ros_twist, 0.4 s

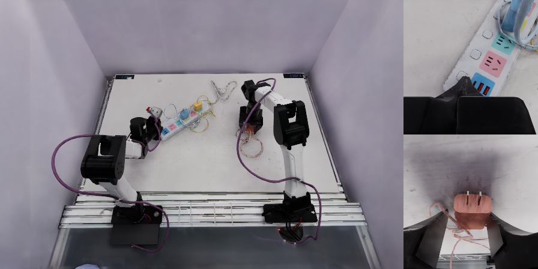R 395 -187 15, -1 0 -100, -15 -99 0, 55. L 397 239 49, 84 -34 -43, -37 -93 0, 0. Camera -182 25 946, 51 2 -86, -1 -100 -2

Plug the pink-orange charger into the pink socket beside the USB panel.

right_twist: {linear: {x: -0.002, y: 0.003, z: 0.002}, angular: {x: 0.00, y: 0.01, z: 0.00}}
right_gripper: {position: 0.000}
left_twist: {linear: {x: 0.000, y: 0.000, z: 0.000}, angular: {x: 0.00, y: 0.00, z: 0.00}}
left_gripper: {position: 0.000}
